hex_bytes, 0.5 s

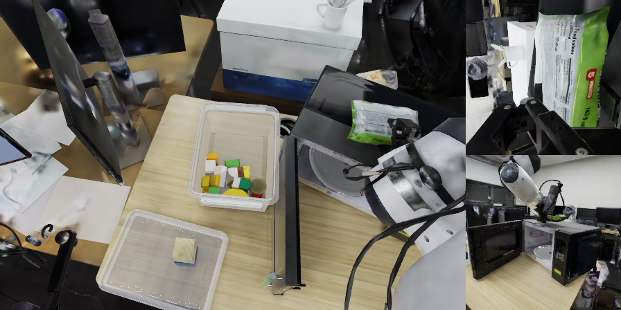R 359 586 375, 14 45 88, -6 89 -44, 60. Camera 889, 0 88 48, 100 0 0

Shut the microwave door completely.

68881661D7396A14E64F8
